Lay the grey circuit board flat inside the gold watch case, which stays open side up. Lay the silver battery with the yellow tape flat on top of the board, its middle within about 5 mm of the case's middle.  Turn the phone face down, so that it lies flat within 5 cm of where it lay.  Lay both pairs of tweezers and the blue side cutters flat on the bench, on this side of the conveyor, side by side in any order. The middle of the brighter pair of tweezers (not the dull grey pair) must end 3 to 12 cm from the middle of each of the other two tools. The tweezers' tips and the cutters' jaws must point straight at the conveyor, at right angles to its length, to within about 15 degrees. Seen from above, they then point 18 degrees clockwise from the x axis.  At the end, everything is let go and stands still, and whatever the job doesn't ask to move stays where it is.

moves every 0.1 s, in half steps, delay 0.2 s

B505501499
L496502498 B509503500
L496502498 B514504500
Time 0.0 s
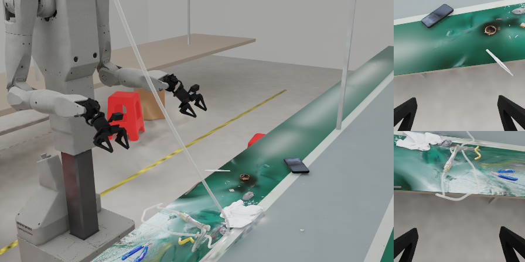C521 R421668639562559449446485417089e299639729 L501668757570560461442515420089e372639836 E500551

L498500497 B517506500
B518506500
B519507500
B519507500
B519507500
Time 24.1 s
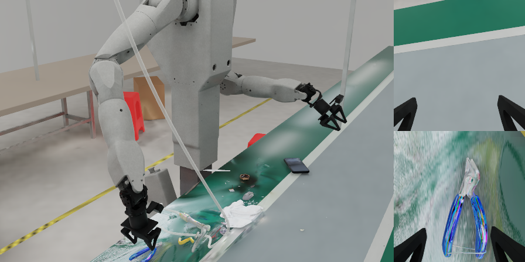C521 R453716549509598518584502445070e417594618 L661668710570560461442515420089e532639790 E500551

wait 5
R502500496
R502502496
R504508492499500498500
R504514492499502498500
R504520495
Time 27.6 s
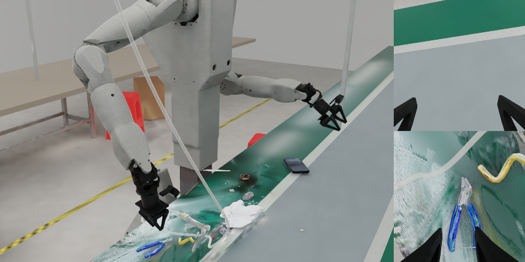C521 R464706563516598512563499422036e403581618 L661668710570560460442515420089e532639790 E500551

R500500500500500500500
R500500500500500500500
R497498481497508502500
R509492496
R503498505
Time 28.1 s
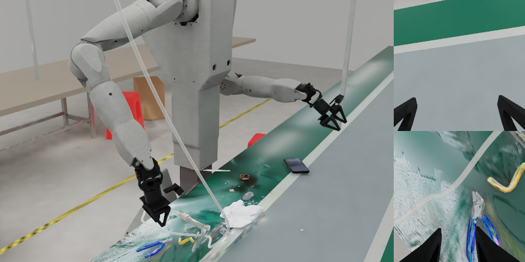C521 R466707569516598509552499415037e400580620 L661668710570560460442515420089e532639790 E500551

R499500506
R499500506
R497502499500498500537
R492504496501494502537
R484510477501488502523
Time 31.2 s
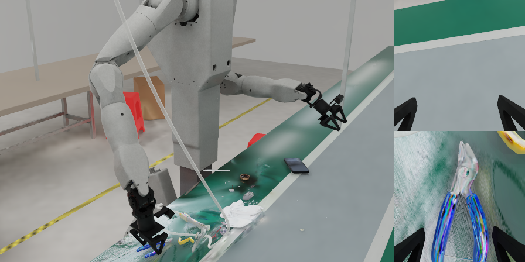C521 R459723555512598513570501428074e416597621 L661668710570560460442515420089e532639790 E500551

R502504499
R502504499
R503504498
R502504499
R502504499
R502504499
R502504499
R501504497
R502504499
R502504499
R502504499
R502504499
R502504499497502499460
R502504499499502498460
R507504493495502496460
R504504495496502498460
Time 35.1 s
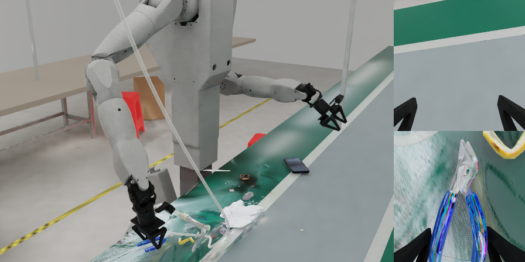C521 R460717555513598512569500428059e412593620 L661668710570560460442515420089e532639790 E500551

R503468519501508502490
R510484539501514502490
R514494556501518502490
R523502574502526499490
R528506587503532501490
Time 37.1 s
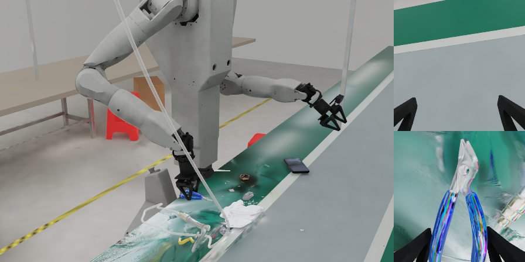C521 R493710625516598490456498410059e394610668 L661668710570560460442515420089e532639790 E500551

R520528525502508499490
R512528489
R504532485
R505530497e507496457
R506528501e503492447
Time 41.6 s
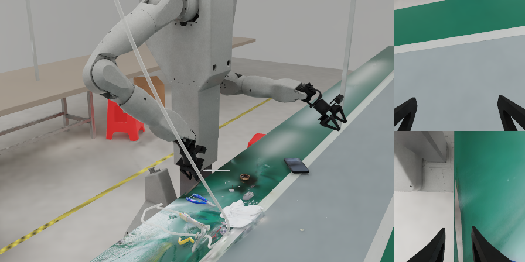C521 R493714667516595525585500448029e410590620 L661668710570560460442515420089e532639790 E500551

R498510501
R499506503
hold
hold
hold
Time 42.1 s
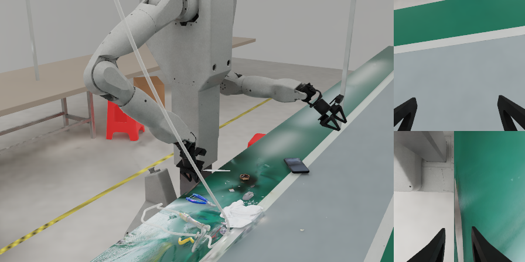C521 R493716668516595525585500448029e410592621 L661668710570560460442515420089e532639790 E500551

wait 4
R499502498501496502500
R498504497501494502500
R500506493501492502500
R500510493501490504500
R501516494501492504500
R506518498
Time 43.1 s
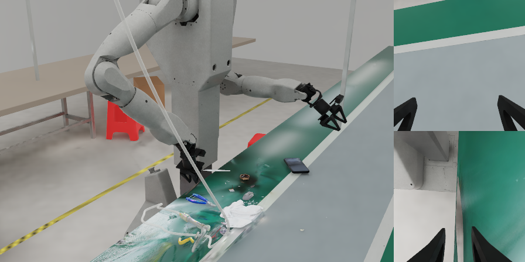C521 R492717667513596527588502452029e411592620 L661668710570560460442515420089e532639790 E500551

R503520501
R499520503
R498514501
R501510502
R500506500
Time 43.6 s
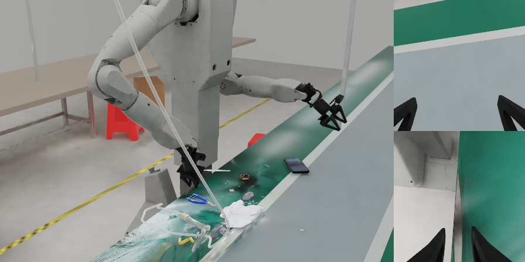C521 R492722667511596527589503454029e413595621 L661668710570560460442515420089e532639790 E500551

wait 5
R500502500
hold
R502504499
R500506500
R500506500499500498477
R502506499499500498477
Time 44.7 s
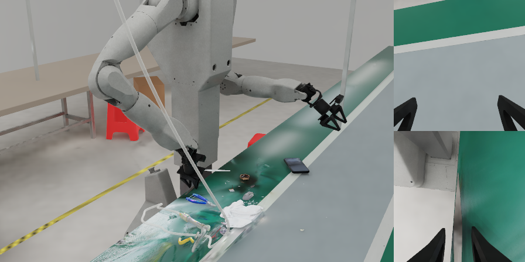C521 R493723667511596528589503454029e414596622 L661668710570560460442515420089e532639790 E500551

R497502499500500500489
R503498498
R502496496
R502498496
hold
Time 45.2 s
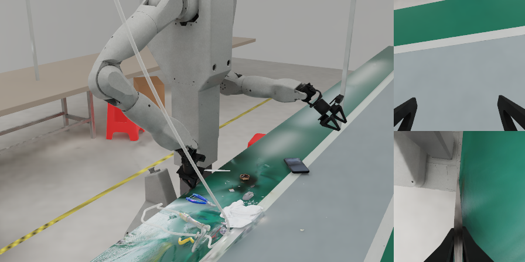C521 R492723667510595528589504455009e414596622 L661668710570560460442515420089e532639790 E500551

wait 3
R503498498
R503498498
hold
hold
R501496497
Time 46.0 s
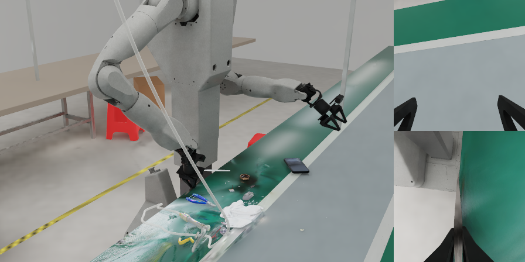C521 R492723667511595528589503455009e413596622 L661668710570560460442515420089e532639790 E500551

R501490497
R501480497
R498470501
R495464503501502502500
R492462503502504503500
R497466499501512504500
R498474501501518504500
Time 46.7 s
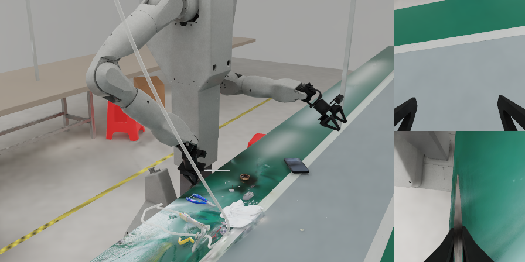C521 R494717666513595527589501454009e412593620 L661668710570560460442515420089e532639790 E500551

R505486504502530503500
R508496504504540502500
R512502504502552503500
R514502510505558504500
R518502517507566503500
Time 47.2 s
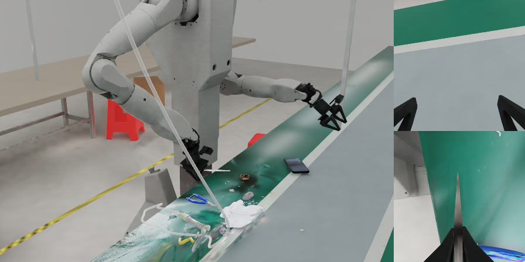C521 R499712661521596521572499431009e409591621 L661668710570560460442515420089e532639790 E500551

R523504516507570503500
R522506519508574504500
R524506525509574503500
R523506528510572500500
R525506529510572500500e482568638
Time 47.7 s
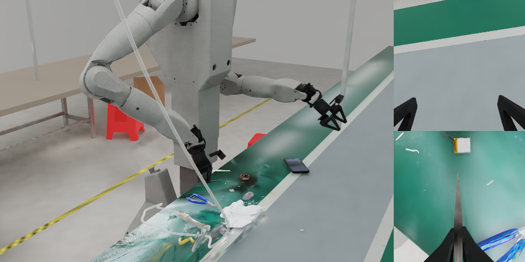C521 R508711656530595503516498401009e404600635 L661668710570560460442515420089e532639790 E500551

R525506526508568502500e493566635
R529506521507566500500e504564635
R527510518507558500500e512556615
R524516518507550500500e520548597
R518526519508532497500e520534561
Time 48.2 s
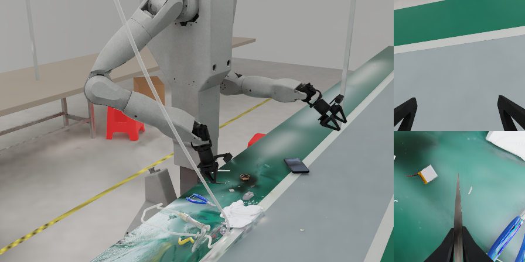C521 R515711655528595489466499406009e401613659 L661668710570560460442515420089e532639790 E500551

R512532521508516497500
R502532511504506499500
R503532508
R507526507e513506484
R510522508e513504479
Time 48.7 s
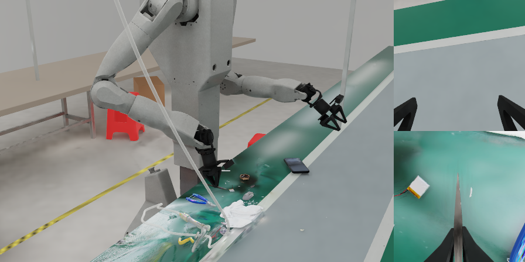C521 R516718656525596485446501416009e405619671 L661668710570560460442515420089e532639790 E500551

R505514504
R504508499
R504502502
R504500507
R504500507
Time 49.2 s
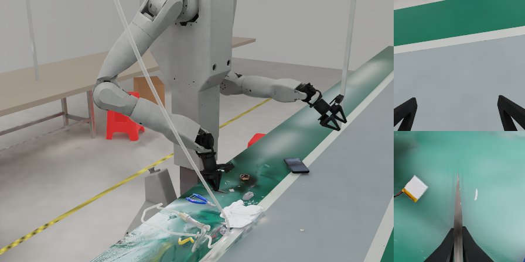C521 R517722657526596485446501416009e407620669 L661668710570560460442515420089e532639790 E500551

R504502507
R504500507
hold
hold
hold
hold
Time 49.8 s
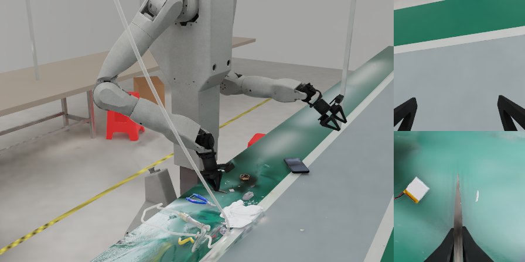C521 R518722657526596486446502416009e407620669 L661668710570560460442515420089e532639790 E500551

hold
R498502501
R500504500
R500506500498500501514
R499506498498500501514
R499502503500500500510
R499498503e500496486
R499480503e493492483
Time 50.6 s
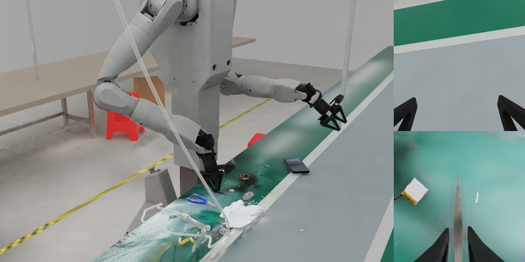C521 R518722657526596486446502416021e407620669 L661668710570560460442515420089e532639790 E500551

R499464498
R501446494
R498442501500496500500
R490460514500490500508
R490474514500486500508
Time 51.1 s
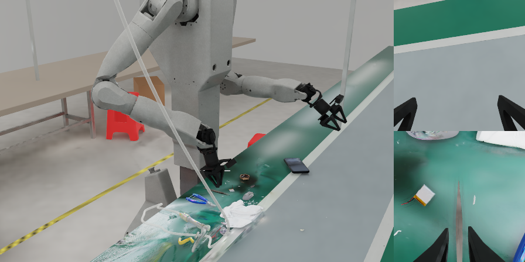C521 R519714656527595485446502416021e406618666 L661668710570560460442515420089e532639790 E500551

R491488516500478500500
R493498514498474501500e500478440
R496500515497468499500e507474425
R505494504495462496500
R507492500494456494500
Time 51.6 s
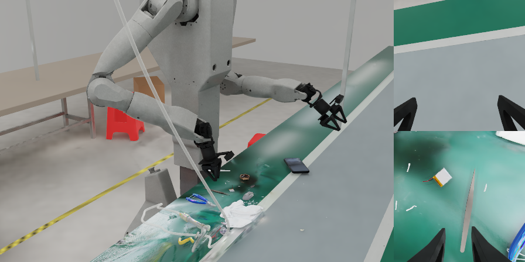C521 R517711662529595492462504408028e403613658 L661668710570560460442515420089e532639790 E500551

R505494511497450495500
R503496519497442495500
R504496517496438493500
R506494513496432493500
R511494512496428491500
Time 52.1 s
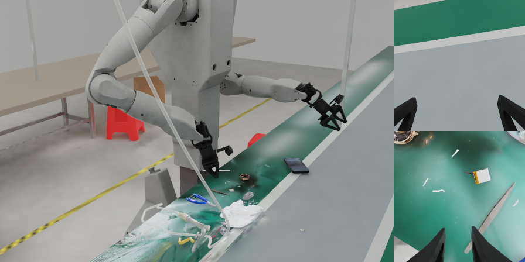C521 R517710670534594506506504400028e407607640 L661668710570560460442515420089e532639790 E500551

R513494520499420491500e558474425
R511498524499418491500e560482435
R509498513498436494500e548486453
R510498518500432493500e551492458
R512498507500450493500
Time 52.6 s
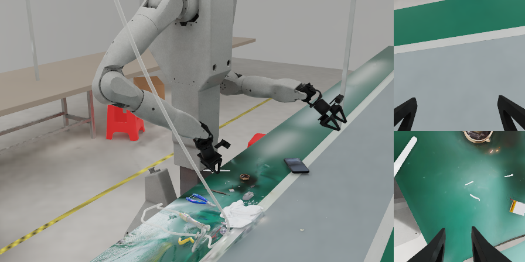C521 R517710678531592526558503419028e417602625 L661668710570560460442515420089e532639790 E500551

R515498512500446493500
R507498510501460497500
R511498519502446496500
R515498533506428494500
R515498526504446495500
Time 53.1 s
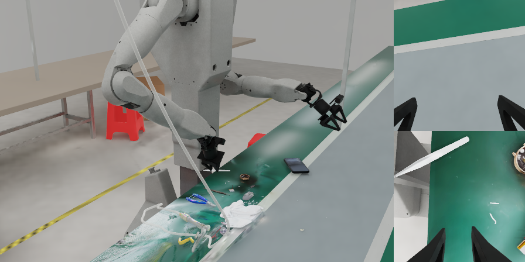C521 R516710683518590540589502455028e427601618 L661668710570560460442515420089e532639790 E500551

R524496525504442495500
R510498537505422497500
R512500543508414497500
R527494547509416496500
R526496543508420497500e591542523
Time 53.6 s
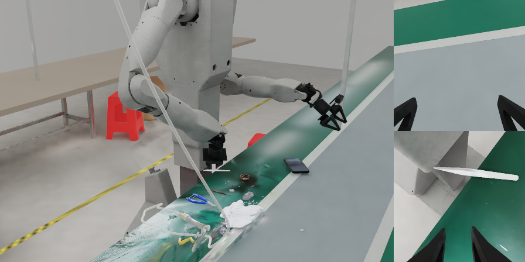C521 R513710691490587548599503516028e442605616 L661668710570560460442515420089e532639790 E500551

R522498540506424498500e583542533
R511500545506430501500
R502500549505432504500
R511498541505438504500
R519498535506442501500e552538552
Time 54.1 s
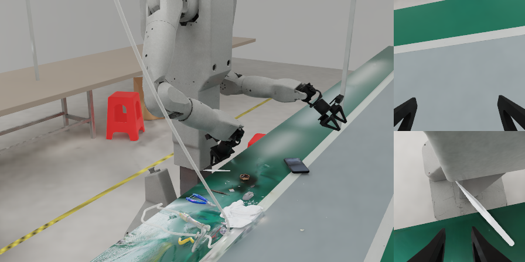C521 R514710701458584534565501576028e462613621 L661668710570560460442515420089e532639790 E500551

R519498528503450501500e538536552
R503502537504458502500
R487506538503462505500
R498504526502468503500
R508504516501476502500
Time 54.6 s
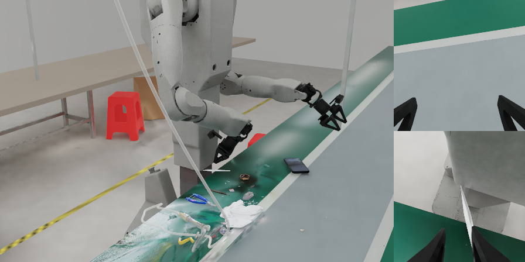C521 R516710707444582513523500597028e476620630 L661668710570560460442515420089e532639790 E500551

R514506510500482500500
R507512507500488500500
R500516507500492500500
R497518507
R499518506
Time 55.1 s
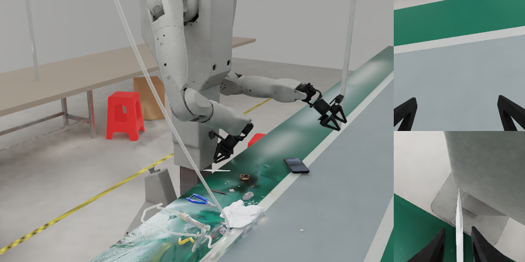C521 R517711710442581503506500600028e482622635 L661668710570560460442515420089e532639790 E500551

R499516506
R497516507
R496512508
R496508508
R496504508
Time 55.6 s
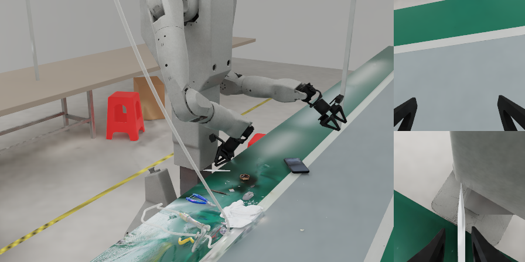C521 R517715709442581502505501600028e483622636 L661668710570560460442515420089e532639790 E500551

R496502505
R496502505
R496502505
R496502505
R498500504
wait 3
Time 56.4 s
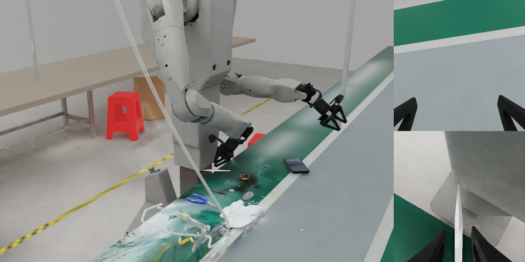C521 R517716710442581503505500600028e483623637 L661668710570560460442515420089e532639790 E500551

hold
R502500499
R504500499
R511504498
R518506498
R516510499
R513514498
R509520499
R505522497
R502518499
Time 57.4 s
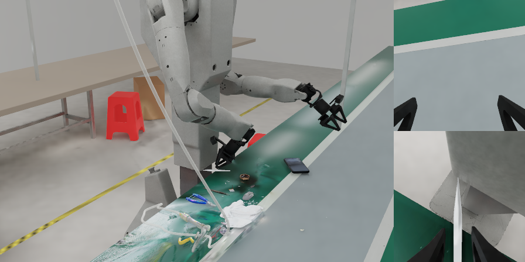C521 R519718710441581502504500600028e485624639 L661668710570560460442515420089e532639790 E500551

R499516503
R499512503
R501508502
R501504502500500500477
R501504502500500500477
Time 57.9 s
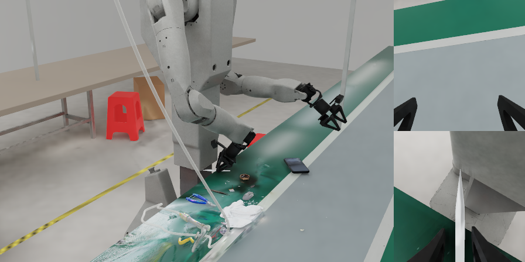C521 R519722710442581502504500600029e485625641 L661668710570560460442515420089e532639790 E500551

R502504511504502499489
R502502518506504498500
R504502517506506498500
R504504517506506498500
R501504516504504499500
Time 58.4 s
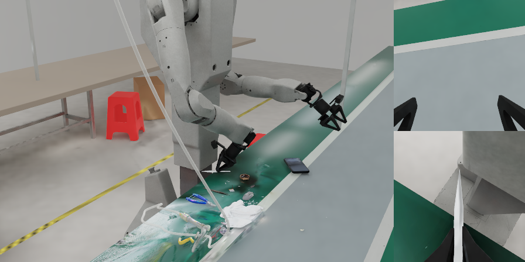C521 R519722707441581499501503600009e485625641 L661668710570560460442515420089e532639790 E500551

R501504516504504499500
R504502517504504499500
R504502517506504498500
R504502517506504498500
R504502517504504499500
R504502517504504499500
R504502517506504498500
R504502517506504498500
R504502517504504499500
R504504517503504498500
R504500517506504498500
R504498517506504498500
R504494517504504499500
R501490516
R503490515
R503490508
R503494501
R503496501
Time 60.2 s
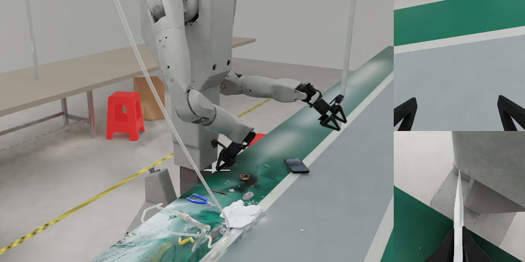C521 R519721710441581502504500600009e485624641 L661668710570560460442515420089e532639790 E500551

hold
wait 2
R503496498
R507494496
R516486492
R523480484
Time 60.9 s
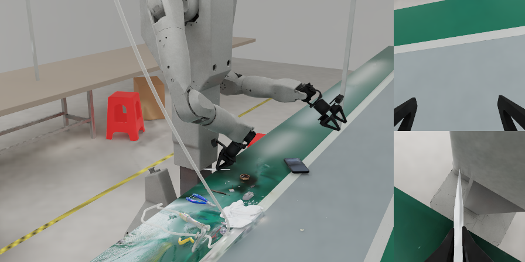C521 R519721710441581502504500600009e485624640 L661668710570560460442515420089e532639790 E500551

R531476474499504498500
R535474466499508498500
R530476463499514498500
R524478464499520498500
R510486469499528498500
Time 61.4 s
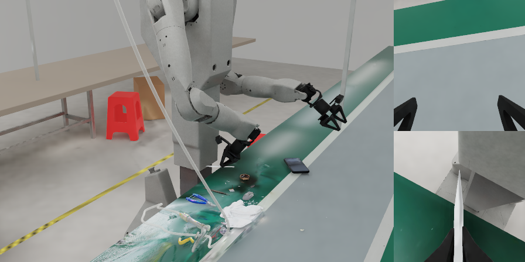C521 R525715707441581505508499600009e487622637 L661668710570560460442515420089e532639790 E500551

R501494470498534501500
R490500468498542501500e453486466
R481504469498548501500
R474504465499556503500
R471506464501560504500
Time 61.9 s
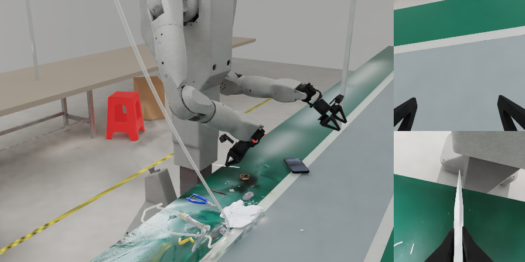C521 R529712700447582522538499593009e480618630 L661668710570560460442515420089e532639790 E500551

R469506458499568503500
R470508455499572503500
R463508453501578504500
R459510450499580506500
R456508450499584506500
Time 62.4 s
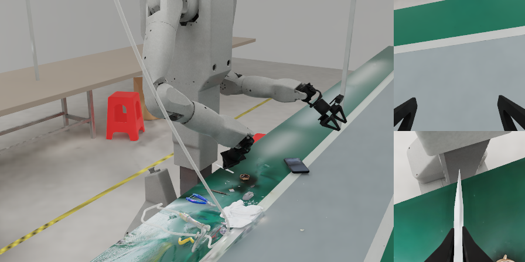C521 R527712692470581551584498554009e459613622 L661668710570560460442515420089e532639790 E500551

R457508454501582504500e378464498
R461508471501550504500e418478504
R464508476501552504500e424476508
R478502486501542502500
R470504477501548502500
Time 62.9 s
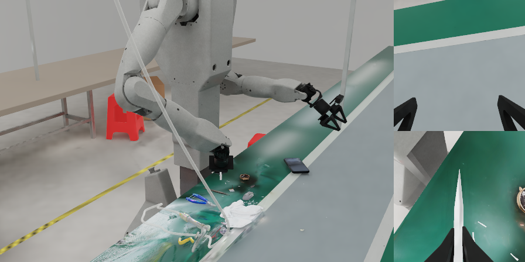C521 R523712681506580559600499492009e435606620 L661668710570560460442515420089e532639790 E500551

R474506479499540503500
R470506474501548504500
R475506481501540504500
R473504482501546502500
R475504481501540502500
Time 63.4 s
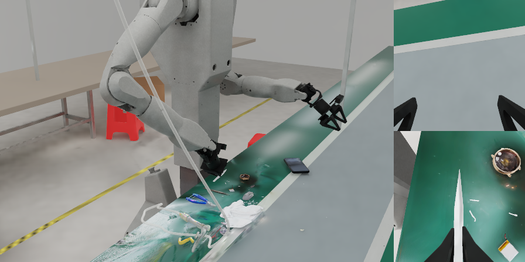C521 R521712675530580552588499452009e423601621 L661668710570560461442515420089e532639790 E500551

R469506480502546503500
R475506481501540504500
R473504482501546504500
R478504486501538502500
R474506483501544502500
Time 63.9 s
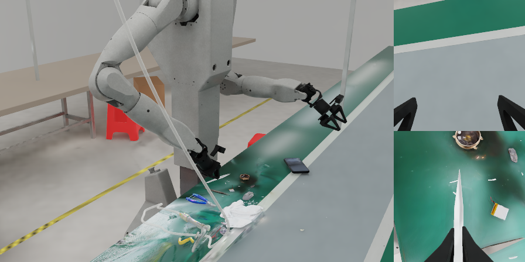C521 R518712668548580537561500421009e413598624 L661668710570560461442515420089e532639790 E500551

R478506486501534502500
R476504482502548503500e461500536
R478502471501564502500e456506549
R475504466501576502500e452512564
R464508483504572502500e454514567
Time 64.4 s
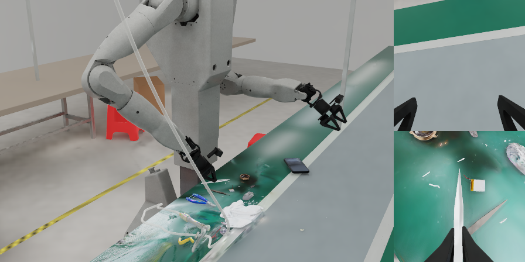C521 R516712660558580515526499403009e406597630 L661668710570560461442515420089e532639790 E500551

R464510493507566503500e459518568
R473508499506552501500
R484504494503544501500
R492500488502536499500
R495498489501530497500
